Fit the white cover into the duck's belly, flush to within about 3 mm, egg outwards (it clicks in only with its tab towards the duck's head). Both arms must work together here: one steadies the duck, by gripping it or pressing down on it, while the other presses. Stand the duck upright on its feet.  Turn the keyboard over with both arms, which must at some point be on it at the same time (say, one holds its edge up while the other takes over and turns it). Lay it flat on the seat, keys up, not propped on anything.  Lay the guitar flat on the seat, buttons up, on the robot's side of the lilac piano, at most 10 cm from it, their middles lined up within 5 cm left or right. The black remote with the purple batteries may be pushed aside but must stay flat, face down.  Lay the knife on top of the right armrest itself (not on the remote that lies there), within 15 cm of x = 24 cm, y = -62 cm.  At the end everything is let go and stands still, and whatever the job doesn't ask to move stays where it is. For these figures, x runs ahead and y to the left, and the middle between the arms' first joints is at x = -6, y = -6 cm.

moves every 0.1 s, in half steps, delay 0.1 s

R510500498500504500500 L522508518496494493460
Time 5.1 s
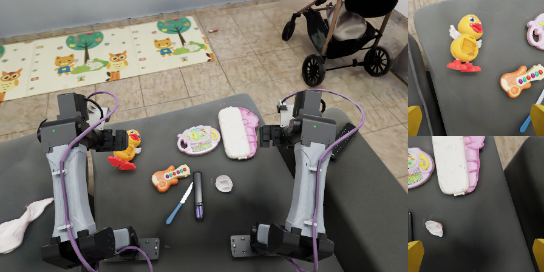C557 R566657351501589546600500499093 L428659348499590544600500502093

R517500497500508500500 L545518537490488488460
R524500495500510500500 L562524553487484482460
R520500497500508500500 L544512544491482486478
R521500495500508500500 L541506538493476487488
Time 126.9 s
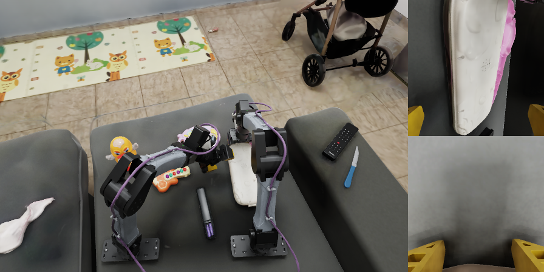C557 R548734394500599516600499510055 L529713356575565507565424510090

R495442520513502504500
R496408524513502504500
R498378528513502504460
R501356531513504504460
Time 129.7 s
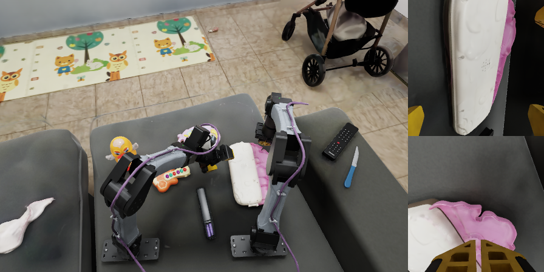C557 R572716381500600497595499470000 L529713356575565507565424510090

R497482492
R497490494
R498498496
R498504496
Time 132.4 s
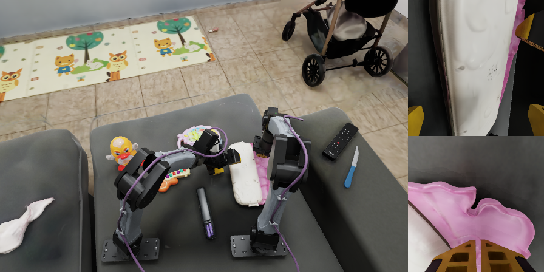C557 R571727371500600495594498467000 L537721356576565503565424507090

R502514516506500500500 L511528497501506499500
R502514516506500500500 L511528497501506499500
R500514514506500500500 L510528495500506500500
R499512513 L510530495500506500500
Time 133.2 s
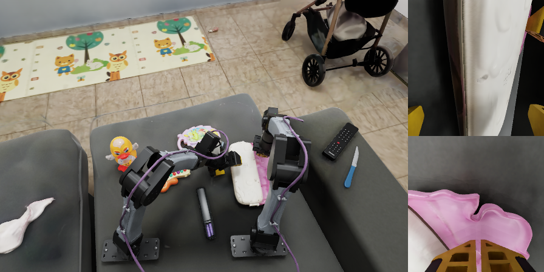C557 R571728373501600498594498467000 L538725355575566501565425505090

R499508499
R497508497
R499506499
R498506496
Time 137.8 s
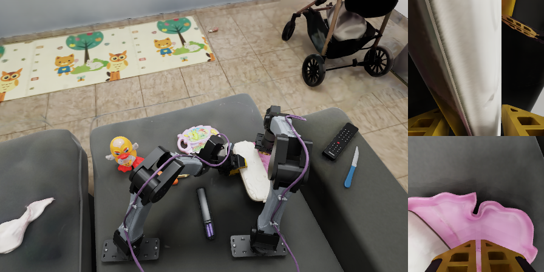C557 R574727376504600501594497465000 L550721354589545499545411505040

R490442482492496506500 L489486509507494493462
R487418482492496506500 L489488509505496494462
R491398480495496506500 L483498506501494499465
R500384483 L480506503497494503465
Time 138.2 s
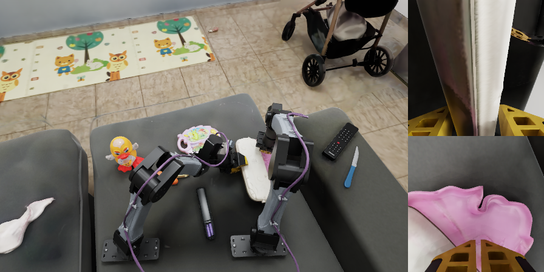C557 R575723375503600499594497465000 L551718355592539500539408501036

R504376484502498504500 L479512502496494504465
R522374480507504501500 L480516498495494506490
R540378472511508500500 L482514499495494506490
R550382467514510500500 L487506505496494504490
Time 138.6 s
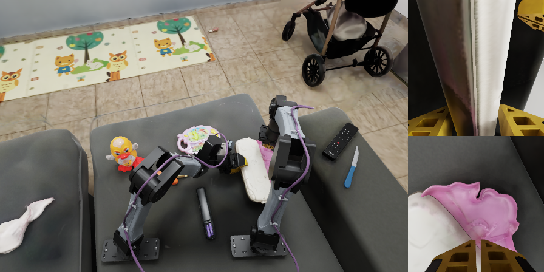C557 R576713376502600498593497463000 L551719354592539500539408502036

R537398475514506500500 L492498509
R528408479516502498500 L493498510
R522418480514500497500 L495504506
R523420478514500497500 L496510502
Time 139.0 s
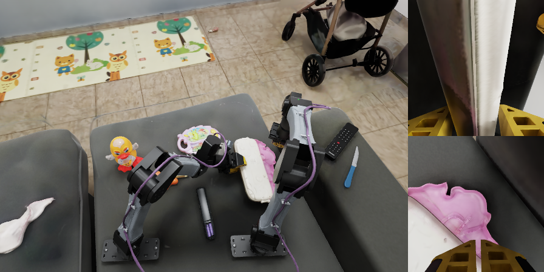C557 R584705373503600501590498456000 L550718355592539501539408502036

R525420482517500497500 L499512499
R522420482517500497500 L500510497
R515424487517498497500 L500508497
R511426488515498495500 L500506497
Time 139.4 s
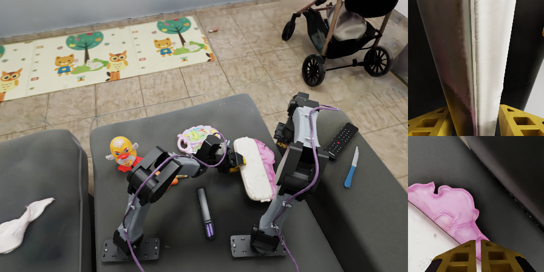C557 R588703371504600503588498452000 L549718356592540502540408503036

R511428488515496495500 L500504497
R511428488515498495500
R512426487515498495500
R508430488514496497500
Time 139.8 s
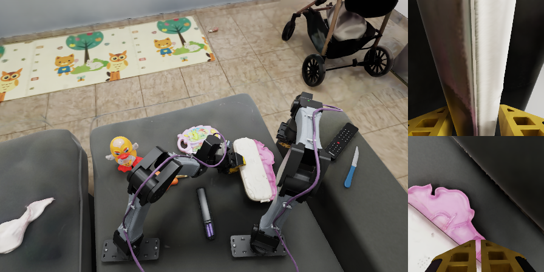C557 R590701371504600504587498451000 L549719355591540502540409504036

R503432491514494497500
R498434493514494497500
R497436492514494497500
R496436493514494497500
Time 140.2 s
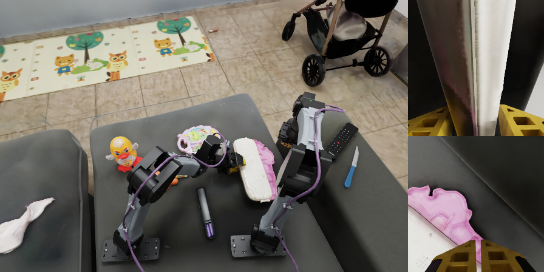C557 R591701370505600505587499450000 L549719355591540502540409504036

R498436493514494497500
R497444494511496497500
R498462496507496498500
R498486496
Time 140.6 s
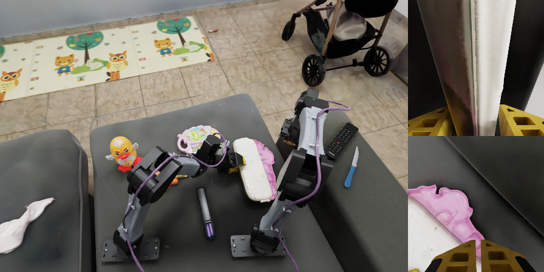C557 R591693370506599511588500452000 L549719355591540502540409504036

R498504496
R500508500
R501508501
R500508503
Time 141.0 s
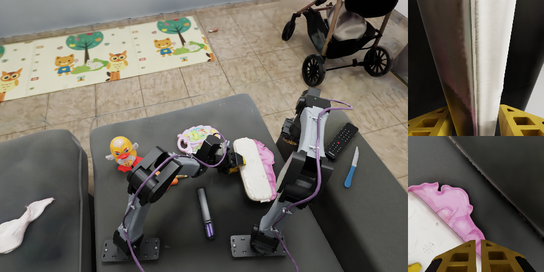C557 R591692369506599511588500453000 L549719355591540502540409504036

R500506503
R501506501
R501506501
R501506501
R501506501
R501506501
R501506501
R500506503
R501506501
R501506501
R500506503
R500504503
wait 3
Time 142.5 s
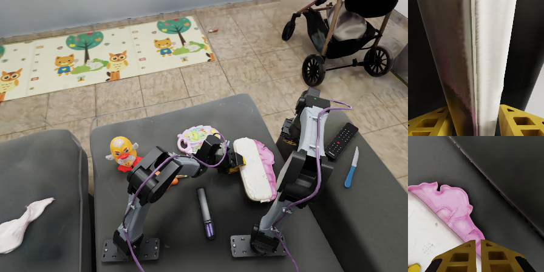C557 R591693369505599510588500453000 L549719355591540502540409504036

hold
R524486489506508497500 L501474499
R547472476511514494500 L501448499
R566460468515518492500 L500426497500498503490
R570448458519520488500 L500400497502496504490
R565438454522518485500 L501384501504494504490
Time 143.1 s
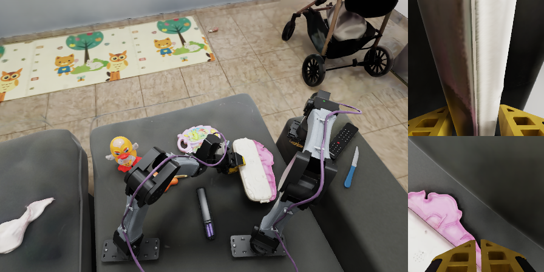C557 R599692366507599511584500445000 L548716354591542501542410506036

R558434453524514484500 L506384505504492504490
R558436450522514482500 L506390500504490507490
R558442447521516481500 L503398494502488513490
R552446448521514481500 L501406490499486516490
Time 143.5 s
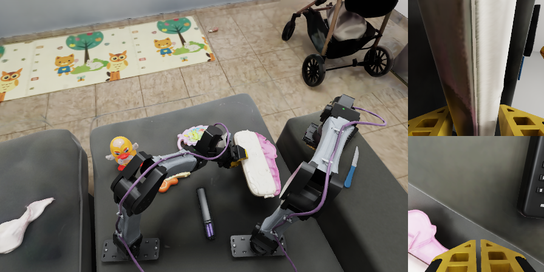C557 R609684359514597519577501436000 L548701354590544504544410505036

R551446443519514480500 L497408489499480518490
R549442442521516478500 L494410486498478520490
R546440442519516477500 L491416486498474523490
R544438439519516477500 L490436493513488518490
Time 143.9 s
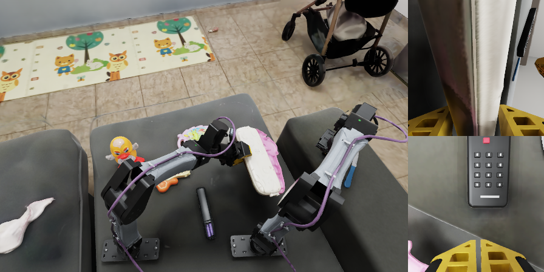C557 R618678349523595523569501428000 L549690351585551509551414508036

R539436438518514475500 L490458502529502516490
R536438435515514476500 L489476506540514513490
R521452460512508478500 L492480509567532516490
R509468481509502484500 L497472509594550517490
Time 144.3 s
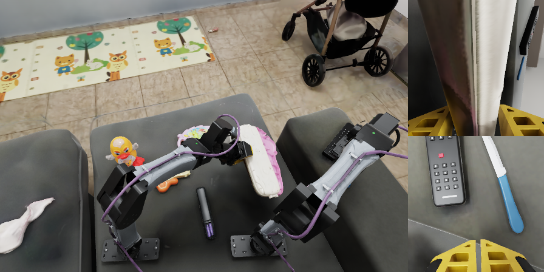C557 R625671339533591526560501420000 L547687350582557511557418499036

R503480497505498489500 L499468510617564519490
R501484501504496490500 L500466511631574522490
R500484503504496490500 L500466508638580523490
R501484501504496490500 L500466508645586524490
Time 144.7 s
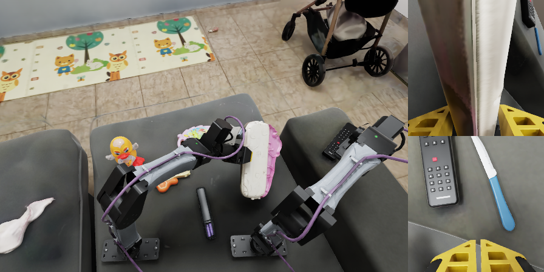C557 R626670337535590526560501420000 L547687350580558513555437445036

R500484500505498491500 L500466508648588524490
R500486500504498493500 L502466507649590525490
R500490500503500494500 L502466507651590524490
L502466507651590524490
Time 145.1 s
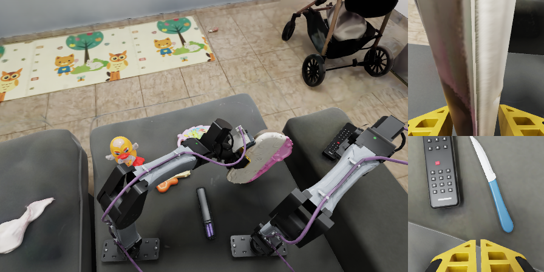C557 R626668337537588529561500420000 L547686351580558515522494403036

L502466507648588524490
L502466507645588524490
L502466507639584521490
L502466507634582522490
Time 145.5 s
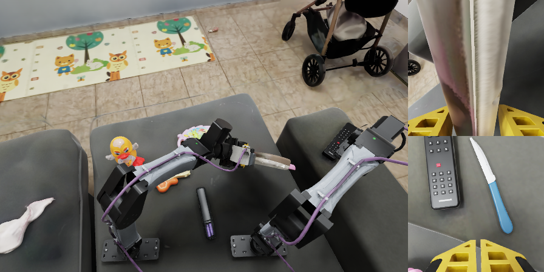C557 R626668337538588529561500420000 L548686351580557516477555420036

L502466507618572518490
L503466506604562515490
L504494501574540504490
L504524498549524492490
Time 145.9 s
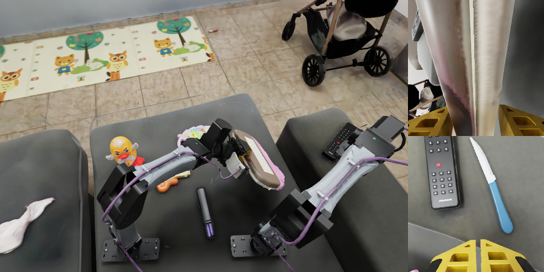C557 R626668337538588529561500421000 L548686350581556517450581471036

L504524498529512489490
L507534498519506482490
L518526504519504474490
L520512505516502474490
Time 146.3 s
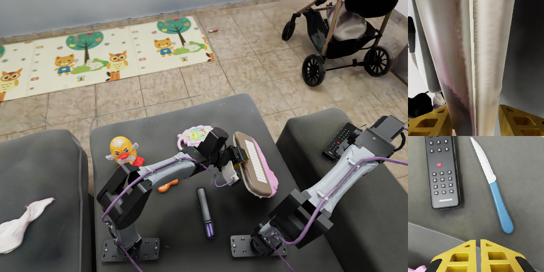C557 R626668337538588529561500421000 L547695349583553518449585484036

L521530504513502474490
L524540504511502474490
L521538504508500477490
L520544502502500483490
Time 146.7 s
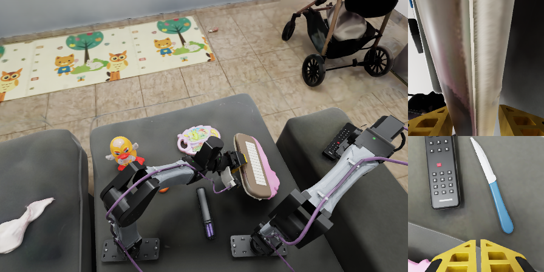C557 R626668337538588529561500421000 L547702348587545520456589490036

L521532504502500486490
L523526505502500486490
L518518501501502490490
L516520498500502492490
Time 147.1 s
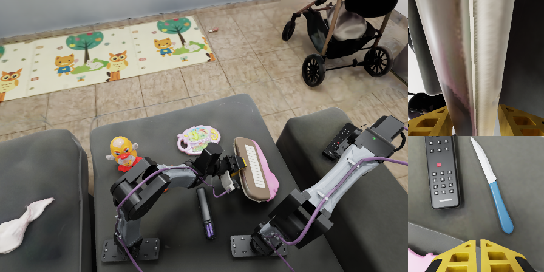C557 R626668337538588529561500421000 L548709349589542521459591492036

L514522500498500493490
L513526498498500493490
L511530497
L511528497
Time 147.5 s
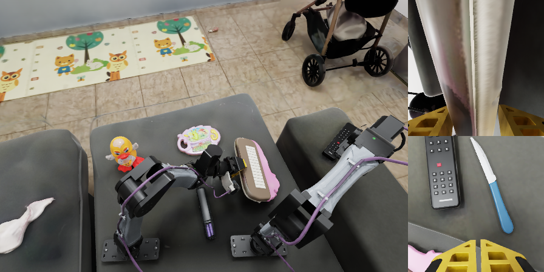C557 R626668337538588529561500421000 L549711349589540521461592493036

L511524497
L510528495
L507530496
L507528496
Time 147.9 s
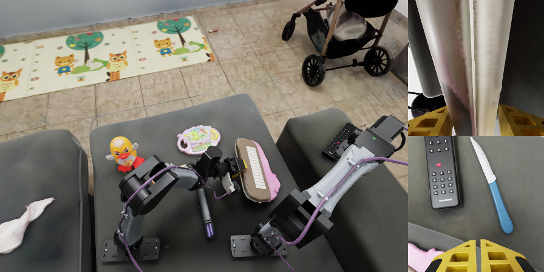C557 R626668337538588529561500421000 L550712349590538521463593494036

L504526496493500502490
L503526494493500502490
L503524494493500502490
L503524494493500502490
L503524494493500502490
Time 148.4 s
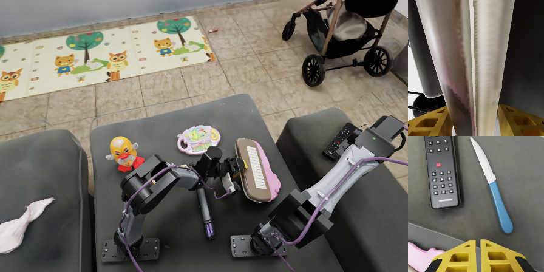C557 R626668337538588529561500421000 L550713350591537521464593494036

L503524494494500503490
L500520494494500503490
L500518494495498506490
L497518494495498506490
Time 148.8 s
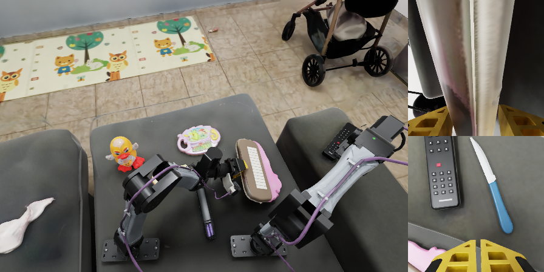C557 R626668337538588529561500421000 L551714349591536521465593493036

L497516497497498506490
L496514499497498506490
L494514500497498506490
L494514500497498506490
L494514500497498506490
L494514500497498506490
L494514500497498506490
L494512500
L494512500
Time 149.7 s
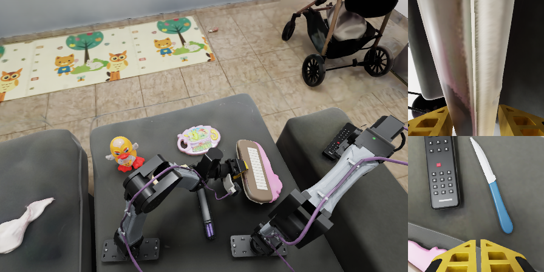C557 R626668337538588529561500421000 L551714349591536520465593493035

L496510499
L497508500
L497506500
L497506500
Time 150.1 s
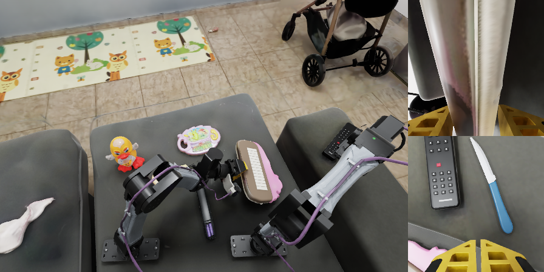C557 R626668337538588529561500421000 L551715349591537520464593492035

L499504501
L499504501
L499504501
L497510500499500510540
L496516502498500517540
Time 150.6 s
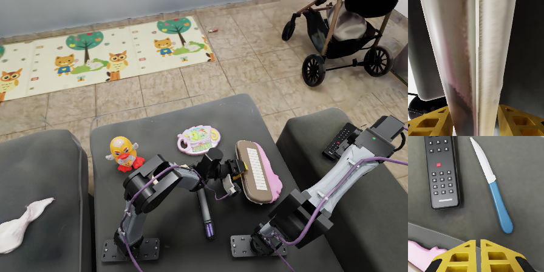C557 R626668337538588529561500421000 L551715348590538520463592491038

L499516501498500520540
L510490507503502511516
L513486510502502513512
L504496504499502518505
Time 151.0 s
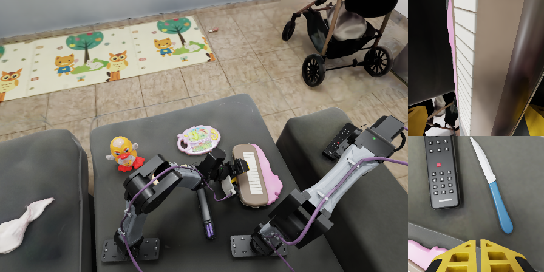C557 R626668337538588529561500421000 L550721348585550519452587488085

L500504503496502521500
L494508503496500521500
L492512503495500523500
L492514503494500524500
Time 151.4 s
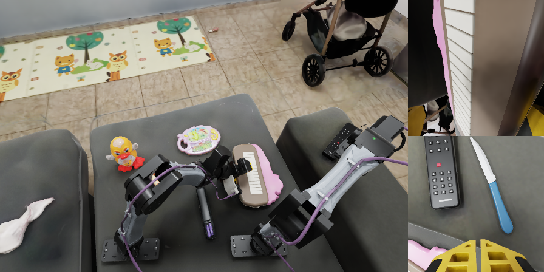C557 R626668337538588529561500421000 L550723348579559518443581488087

L477508501495500517500
L463506495496500510500
L455500493
L442498486
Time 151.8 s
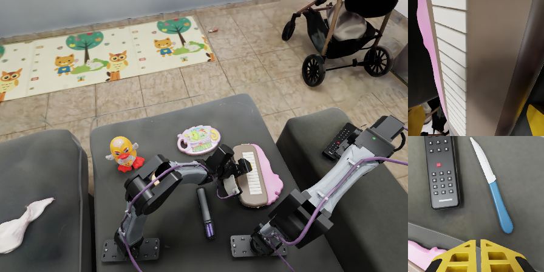C557 R626668337538588529561500421000 L549724348574565517436576488087

L436496489
L436494492
L429456488
L419420484
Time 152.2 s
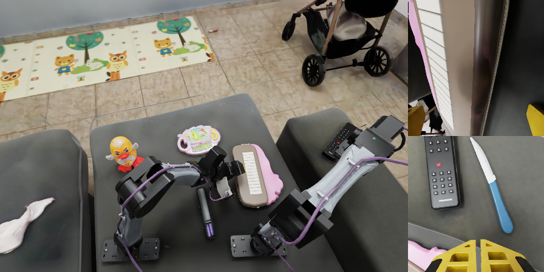C557 R626668337538588529561500421000 L540724346572567518434574487087

L419406492489492497485
L435392508486482492484
L452416516479474491491
L458444518471468492500
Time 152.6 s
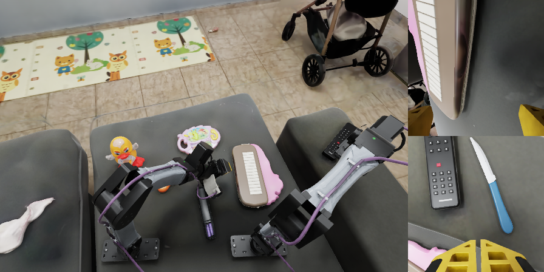C557 R626668337538588529561500421000 L526718345566573518430568478073

L467454524471462492500
L473450532474458492500
L477444539479456491500
L476444543480454489500
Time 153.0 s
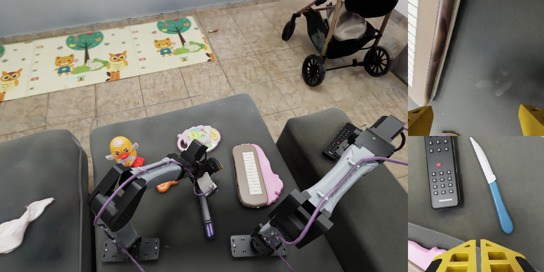C557 R626668337538588529561500421000 L518720345557581515431557455072

L473448543481452491500
L473450540480450492500
L476452540481450491500
L476452540483448492500
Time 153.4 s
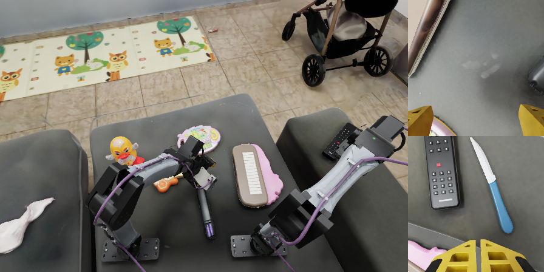C557 R626668337538588529561500421000 L511720348549586515440546434072

L474458539483448492500
L473460538483448495500
L471462536483448495500
L470464535483446495500
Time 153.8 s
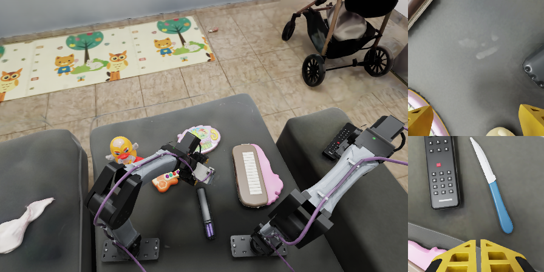C557 R626668337538588529561500421000 L505720350541590516455535418072

L470468532483446495500
L470472529483446495500
L470472529484446496500
L468474528484444496500
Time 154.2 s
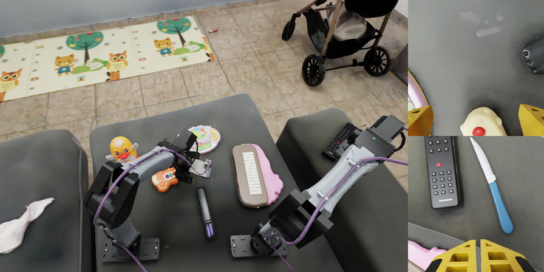C557 R626668337538588529561500421000 L498721351533593514474523406072

L468474528484444499500
L468476525484444499500
L467476524484444499500
L465478519486444500500
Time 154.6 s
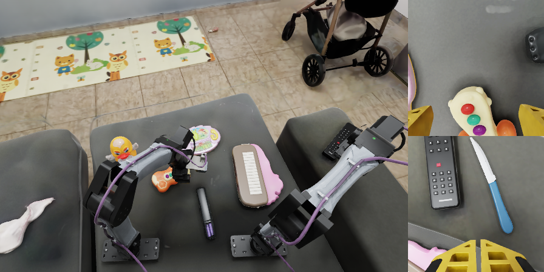C557 R626668337538588529561500421000 L491720352524596512496513401072

L464478518486446500500
L469476518489450500500
L475476518493456499500
L482476519496462496500
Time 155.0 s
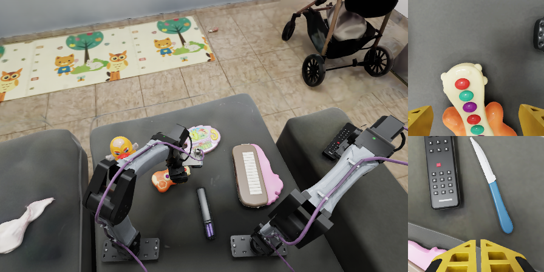C557 R626668337538588529561500421000 L484720351516598507518505402072

L486476517498466496500
L489474520500468494500
L489472523501470496500
L489470523501472496500
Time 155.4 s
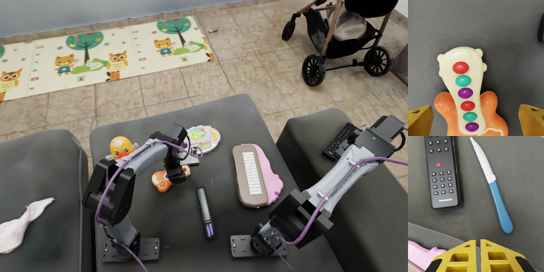C557 R626668337538588529561500421000 L481720350512599504530501405072

L494472524503476494500
L499476524504482493500
L503478523505486491500
L506478525507488490500
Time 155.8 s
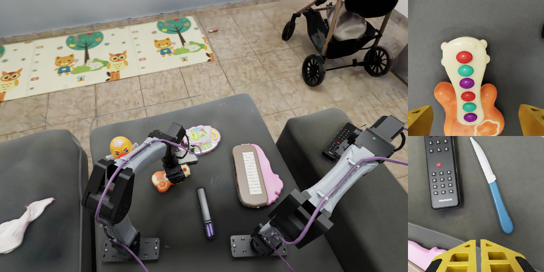C557 R626668337538588529561500421000 L478720350509600503536499407072

L508478527508490488500
L508478527508490488500
L509480522507492490500
L512484517505496491500
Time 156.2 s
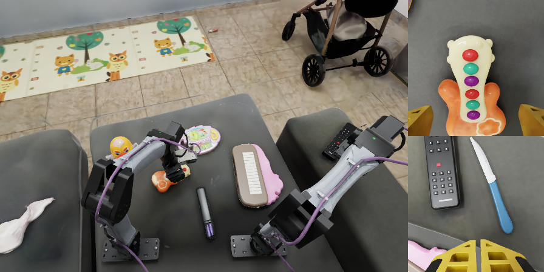C557 R626668337538588529561500421000 L478719351509599504540500408072

L513488510505498491500
L510494507504500493500
L507496504
L504496504
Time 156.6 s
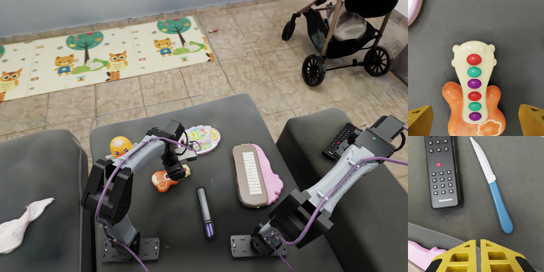C557 R626668337538588529561500421000 L479718352512599505541499409072

L502496504
L500496503
hold
hold
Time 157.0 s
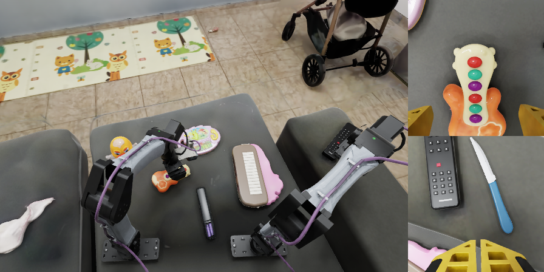C557 R626668337538588529561500421000 L479717353513599505541499409072

hold
hold
hold
L498504496
